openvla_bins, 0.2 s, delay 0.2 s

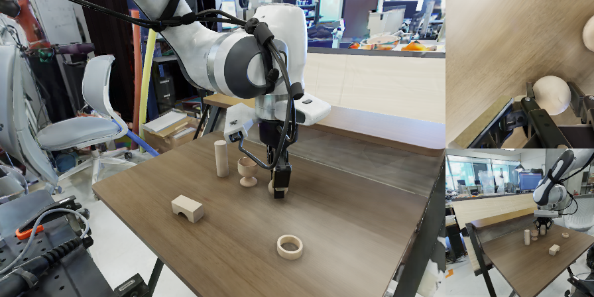R 118 84 565, 8 89 44, 5 -45 89, 41. Camera 355, -7 -89 -44

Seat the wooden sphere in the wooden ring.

127 121 113 129 129 128 2
